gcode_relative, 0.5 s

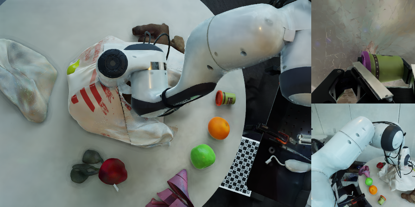R 703 184 24, 15 -6 -99, 38 92 0, 59. Camera 472 361 1045, 7 -16 -98, -91 -41 0

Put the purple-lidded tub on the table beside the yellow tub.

G91 G1 X-4.2 Y-2.9 Z37.6 A-0.2 B0.3 C0.2 S18.9
